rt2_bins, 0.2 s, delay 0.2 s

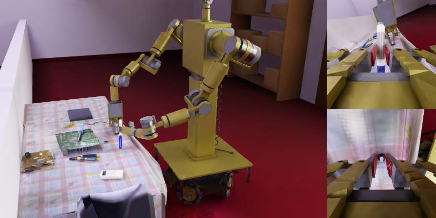R 527 -167 18, 0 -1 -100, -100 9 0, 19. L 540 54 126, 22 -94 -26, -92 -12 -36, 18. Base. Camera 918 1823 907, -32 -88 -34, -94 34 0

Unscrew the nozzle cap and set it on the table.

0 128 129 128 128 128 128 114 128 128 128 128 128 128 255 128 128 128
